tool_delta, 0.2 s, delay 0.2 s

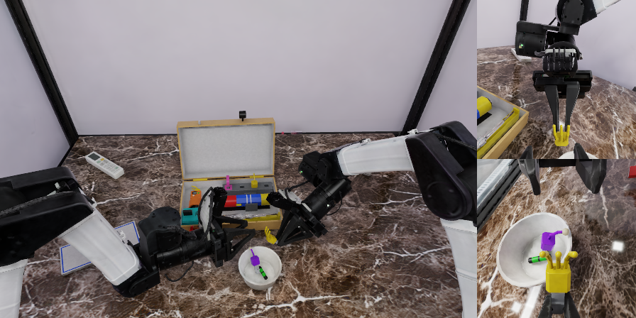R 91 612 438, -72 54 -44, -34 29 90, 9. L 11 559 428, 91 10 41, 42 -29 -86, 35. Camera 663, -1 65 76, 100 1 0

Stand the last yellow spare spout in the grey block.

R521508495509518496493 L489500512500498500499
